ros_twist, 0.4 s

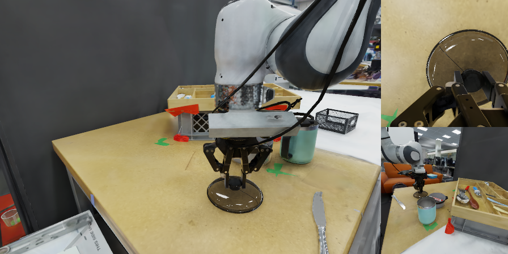R 503 208 35, 0 0 -100, 81 58 0, 31. Camera 323 564 304, 61 -72 -34, -77 -64 -4

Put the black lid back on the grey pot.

twist: {linear: {x: 0.015, y: -0.048, z: 0.185}, angular: {x: 0.00, y: 0.00, z: 0.00}}
gripper: {position: 0.000}
